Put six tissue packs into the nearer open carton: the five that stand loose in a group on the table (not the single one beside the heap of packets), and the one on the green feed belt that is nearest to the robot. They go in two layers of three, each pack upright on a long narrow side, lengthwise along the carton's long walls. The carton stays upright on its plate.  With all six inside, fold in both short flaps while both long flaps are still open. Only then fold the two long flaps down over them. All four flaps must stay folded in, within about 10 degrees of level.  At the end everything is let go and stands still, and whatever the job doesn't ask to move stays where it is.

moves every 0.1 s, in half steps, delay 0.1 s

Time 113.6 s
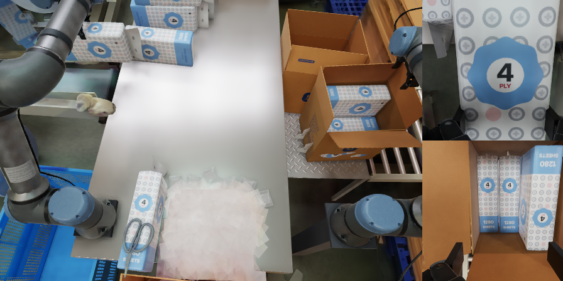C564 R668710413500600500497500600088 L371716481500600500493500400074

L718456456
L679460446
L665466436
L694460420
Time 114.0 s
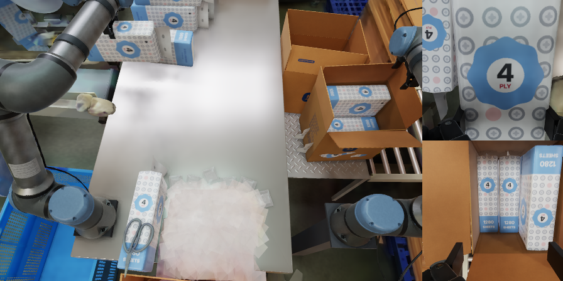C564 R668710413500600500497500600088 L409708472500600500493500400074

L611476445
L548490474
L509498492
hold
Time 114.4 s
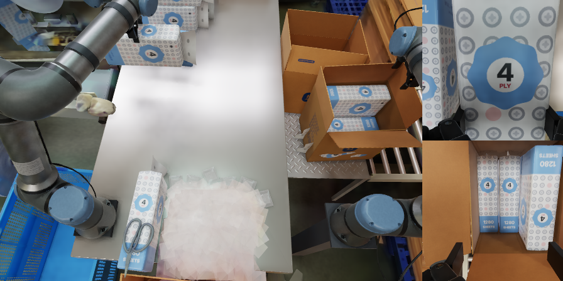C564 R668710413500600500497500600088 L429704463500600500493500400074

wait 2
L524508509
L593522526
L690548543
L776576543
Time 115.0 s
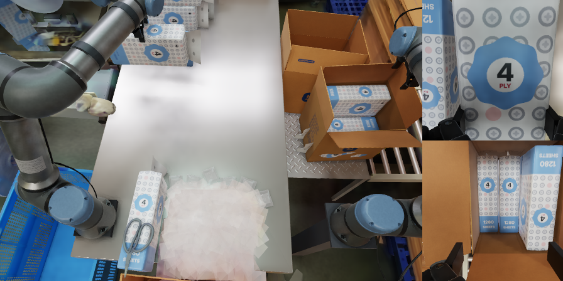C564 R668710413500600500497500600088 L439706466500600500493500400074

L697560524
L721572505
L753590482
L727578481
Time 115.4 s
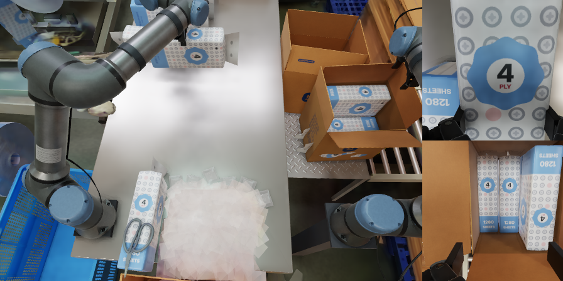C564 R668710413500600500497500600088 L481718470500600500493500400074

L694580461
L670572454
L677574448
L576536474
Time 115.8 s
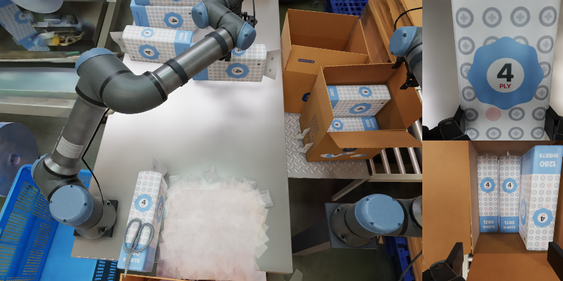C564 R668710413500600500497500600088 L520732463500600500493500400074

L517514493
L500504500
L500504500
hold
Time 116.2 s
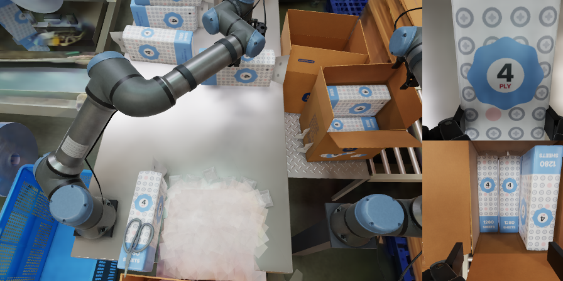C564 R668710413500600500497500600088 L526735461500600500493500400074

L500504500
L500504500
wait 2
L500514500
L500526500
L500522500
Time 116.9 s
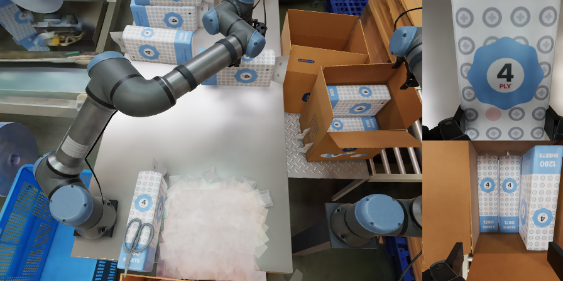C564 R668710413500600500497500600088 L526736461500600500493500400074

L500522500
L500524500
L500522500
L500516500
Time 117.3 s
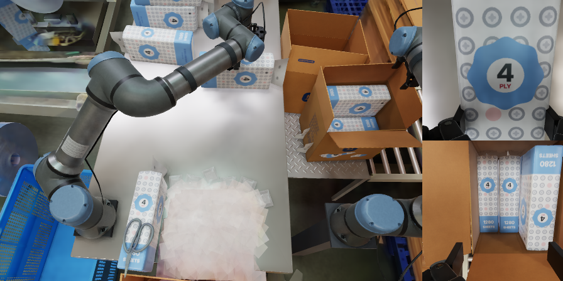C564 R668710413500600500497500600088 L526741461500600500493500400074

L500512500
L500514500
L500514500
L500510500
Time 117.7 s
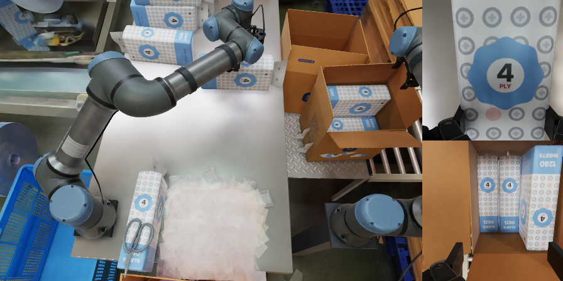C564 R668710413500600500497500600088 L526743461500600500493500400074

L500506500
L500502500500500500514
L500502500500500500514
L500500500500500500514
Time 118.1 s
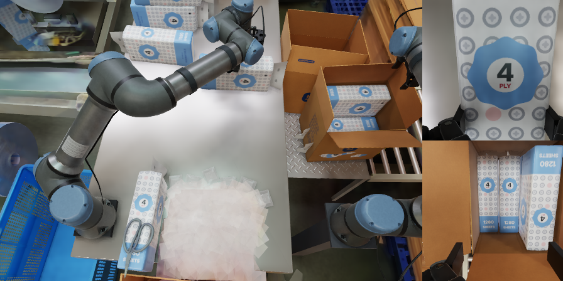C564 R668710413500600500497500600088 L526744461500600500493500400076

L500500500500500500510
hold
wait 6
L500488498
L500476500
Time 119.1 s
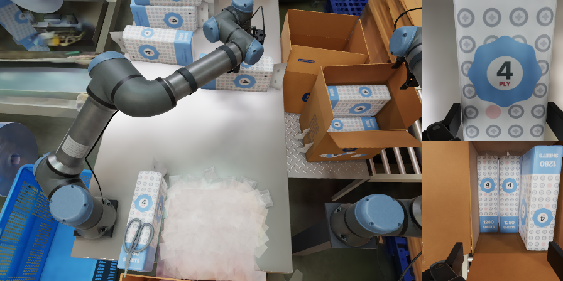C564 R668710413500600500497500600088 L526744461500600500493500400088

L500464500
L502462502
L500464500
L502462500
